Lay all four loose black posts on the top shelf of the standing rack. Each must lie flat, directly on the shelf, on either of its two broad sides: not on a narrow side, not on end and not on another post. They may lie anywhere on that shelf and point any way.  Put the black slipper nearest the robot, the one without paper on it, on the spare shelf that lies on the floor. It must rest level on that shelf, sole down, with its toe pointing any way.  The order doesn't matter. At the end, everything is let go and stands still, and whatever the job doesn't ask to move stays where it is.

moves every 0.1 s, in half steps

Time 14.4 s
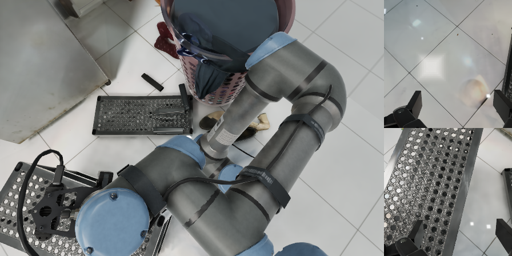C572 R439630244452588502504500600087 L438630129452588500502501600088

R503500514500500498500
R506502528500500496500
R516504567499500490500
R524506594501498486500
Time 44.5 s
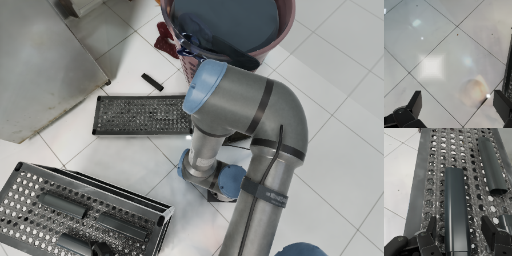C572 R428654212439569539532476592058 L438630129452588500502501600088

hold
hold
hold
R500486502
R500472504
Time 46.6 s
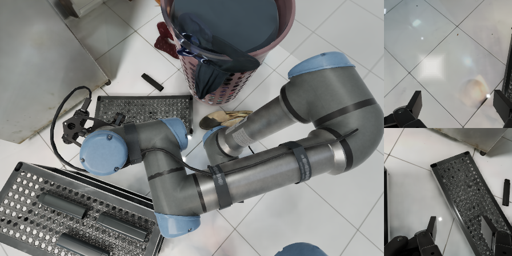C572 R434652300466587537544480588058 L438630129452588500502501600088

R518572633493510489500
R516574631493510489500
R517578629493510489500
R515580629493512489500
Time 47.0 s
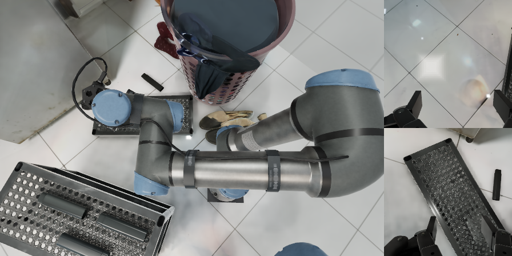C572 R437666324475590535548480585058 L438630129452588500502501600088

R517584627495510490500
R517586625495510488500
R515590621495510490500
R515592619493510489500
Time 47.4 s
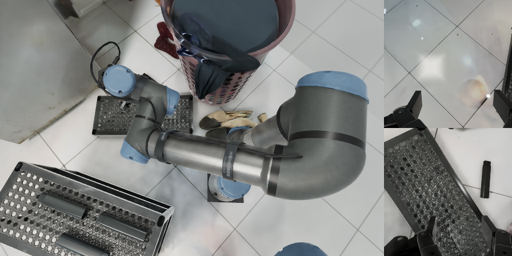C572 R440682346484593533553480583058 L438630129452588500502501600088

R512596617495510490500
R512598615495510490500
R512604611497510490500
R512604609495510490500
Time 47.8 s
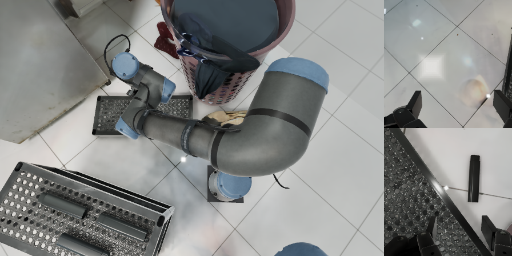C572 R443700367492595531557479580058 L438630129452588500502501600088

R511608605497508490500
R511610603497508490500
R510604589497508492500
R507594582497508492500
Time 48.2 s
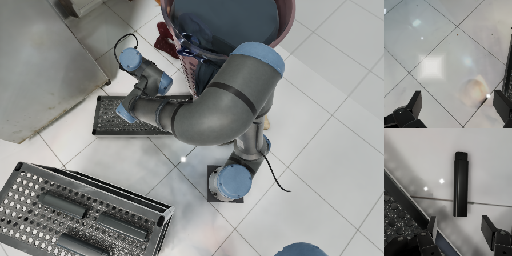C572 R445719385499596530560477577058 L438630129452588500502501600088

R505568554497504494500
R501546536
R501520516
R499508508
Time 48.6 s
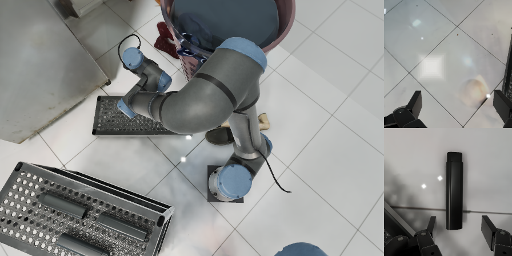C572 R445727391501596529560476576058 L438630129452588500502501600088

hold
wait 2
R498512504500502502500
R497526508498502502500
R496556518494502505500
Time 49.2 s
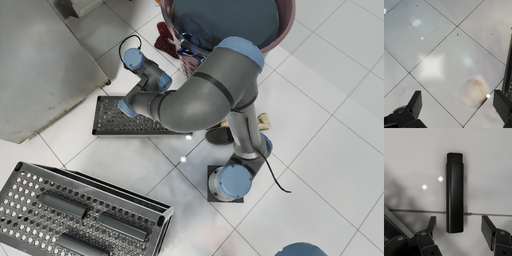C572 R445729391501596529561477576058 L438630129452588500502501600088

R492578527491500507500
R493584529493500507500
R492574525494500505500
R495550516
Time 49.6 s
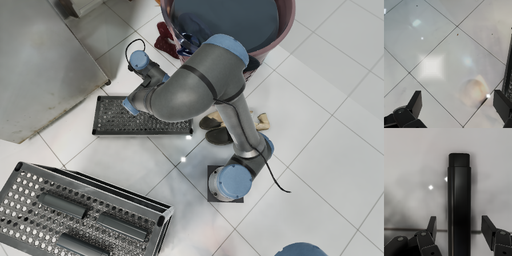C572 R444744396497597524562483577058 L438630129452588500502501600088

R497536512
R499516506500500500462
R500506502500500500462
R500498500500500500462
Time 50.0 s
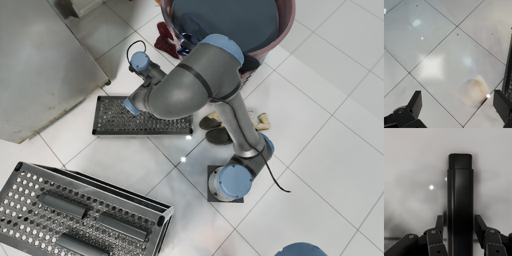C572 R443747397497597524562483577041 L438630129452588500502501600088

R502500500500500500479
R500500500500500500485
R500500500500500500485
R500486500500500500485
R500474500
